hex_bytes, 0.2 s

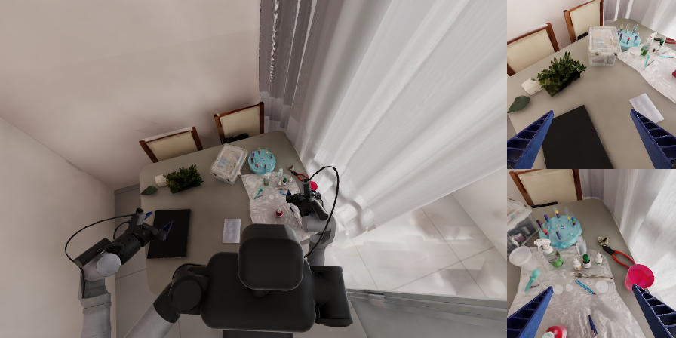R 229 1020 423, -11 58 81, 99 2 13, 103. L -408 897 244, 32 56 77, 93 -1 -38, 103. Camera 1239, -1 88 47, 100 1 0

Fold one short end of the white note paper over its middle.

8008008008008008000007E481181D7F47FD7C0000
